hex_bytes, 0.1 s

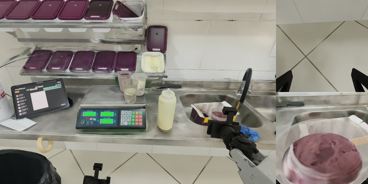R 372 433 488, 18 28 94, 98 -1 -19, 69. L -216 799 436, -4 64 77, 99 10 -3, 89. Base. Camera 494, 0 48 88, 100 0 0

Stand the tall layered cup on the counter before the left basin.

7FD80280480281480B477800800800800800800028800800800
